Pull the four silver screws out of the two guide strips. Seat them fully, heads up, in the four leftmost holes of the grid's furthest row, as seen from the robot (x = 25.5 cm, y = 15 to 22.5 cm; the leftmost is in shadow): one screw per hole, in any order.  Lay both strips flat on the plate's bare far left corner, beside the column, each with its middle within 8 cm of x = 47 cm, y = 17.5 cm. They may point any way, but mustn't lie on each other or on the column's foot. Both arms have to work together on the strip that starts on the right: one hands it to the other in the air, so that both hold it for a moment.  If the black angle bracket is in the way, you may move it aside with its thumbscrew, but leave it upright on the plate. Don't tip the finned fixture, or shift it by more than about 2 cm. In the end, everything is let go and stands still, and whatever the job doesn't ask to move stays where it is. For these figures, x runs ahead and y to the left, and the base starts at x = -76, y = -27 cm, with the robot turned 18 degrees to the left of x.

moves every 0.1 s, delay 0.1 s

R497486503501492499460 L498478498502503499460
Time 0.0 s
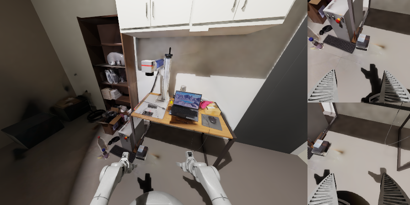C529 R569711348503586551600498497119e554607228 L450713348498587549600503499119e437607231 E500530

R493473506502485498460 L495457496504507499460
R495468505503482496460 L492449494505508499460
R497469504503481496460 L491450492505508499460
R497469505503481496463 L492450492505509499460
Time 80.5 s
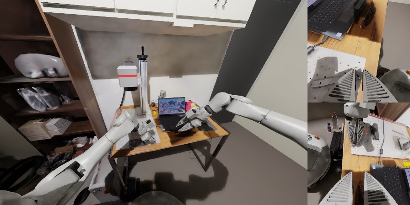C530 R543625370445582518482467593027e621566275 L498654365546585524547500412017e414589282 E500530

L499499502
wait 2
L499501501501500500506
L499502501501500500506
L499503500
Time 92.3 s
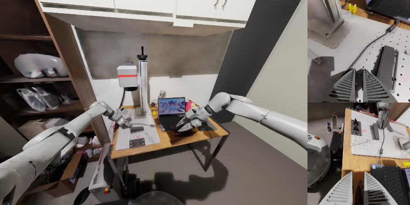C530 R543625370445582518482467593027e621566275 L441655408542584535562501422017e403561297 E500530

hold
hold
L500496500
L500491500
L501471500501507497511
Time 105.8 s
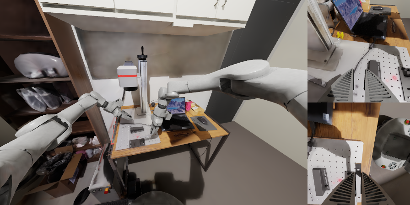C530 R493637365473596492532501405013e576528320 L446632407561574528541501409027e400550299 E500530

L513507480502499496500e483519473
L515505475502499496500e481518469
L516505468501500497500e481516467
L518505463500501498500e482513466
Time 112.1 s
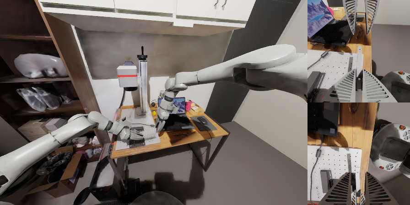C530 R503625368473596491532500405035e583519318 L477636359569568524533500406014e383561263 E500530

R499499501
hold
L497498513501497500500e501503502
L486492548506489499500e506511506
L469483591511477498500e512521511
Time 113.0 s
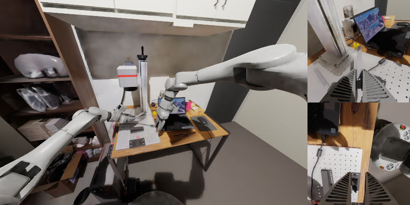C530 R503625368473596491532501405035e583519318 L444627418541555573581514444014e394574273 E500530

L429520572498460492500e546526537
L450537546494465493500e549520537
L475548524490471494500e548513534
L497549508489479495500e543507530
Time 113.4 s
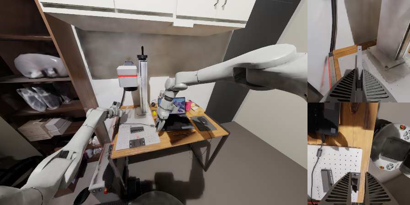C530 R503625368473596491532501405035e583519318 L418638438506557582599507488014e409583284 E500530

L510539500490486496500e534503522
L513525498493493498500e522500514
L510509500497498499500e510499507
L503501501
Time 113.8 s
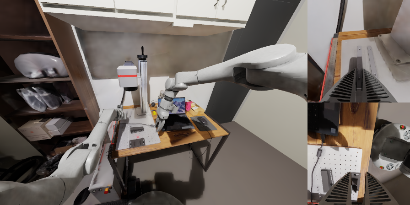C530 R503625368473596491532501405035e583519318 L419652438494566575600502506014e420584292 E500530

hold
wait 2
L500503501
L498508501
L499507501
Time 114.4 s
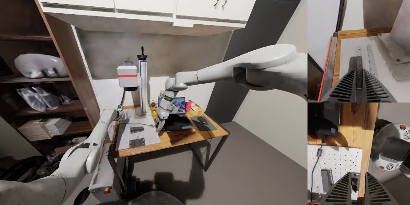C530 R503625368473596491532501405035e583519318 L419653438494567574600502506014e421584292 E500530

L501505501
L502503501
L503502501
L503501501501501500515
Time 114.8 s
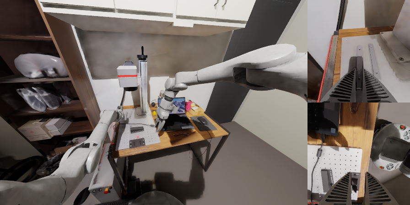C530 R503625368473596491532501405035e583519318 L418655438494567574600502507014e421584292 E500530

L503500501501501500515
L502501500500500500510
L502500501
hold
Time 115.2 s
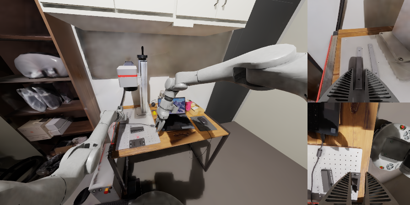C530 R503625368473596491532501405035e583519318 L418655439494566575600502506027e421584292 E500530

hold
hold
L500495500
L500490500
L503474489504500500500
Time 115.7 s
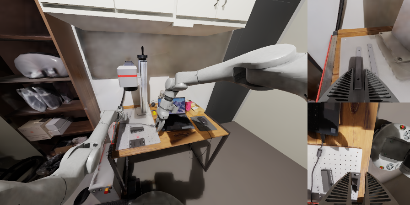C530 R503625368473596491532501405035e583519318 L419654438494566575600502506027e421585291 E500530

L505462476508500500500
L508464466509501501500
L509466464509501501500
L505482477505500500500
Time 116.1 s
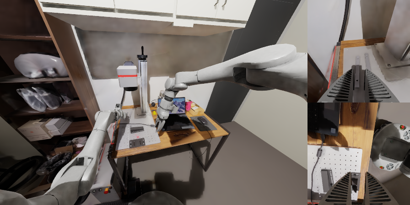C530 R503625368473596491532501405035e583519318 L421637430493557582600503506027e420593280 E500530

L503500491
L501503498
hold
hold
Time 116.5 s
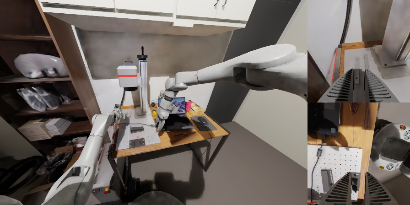C530 R503625368473596491532501405035e583519318 L422635426493555583600503506027e420597274 E500530

hold
hold
hold
hold
hold
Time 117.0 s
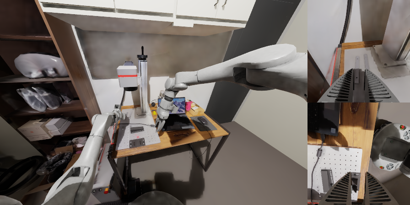C530 R503625368473596491532501405035e583519318 L422635426493555583600502506027e420597274 E500530

hold
hold
hold
hold
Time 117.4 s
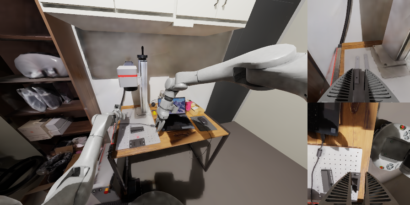C530 R503625368473596491532501405035e583519318 L422635426493555583600502506027e420597274 E500530

hold
hold
hold
hold
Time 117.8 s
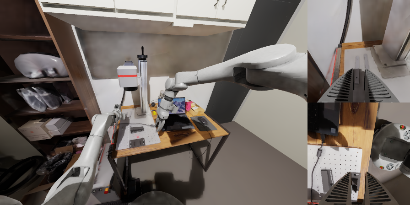C530 R503625368473596491532501405035e583519318 L422635426494555583600502506027e420597274 E500530

done
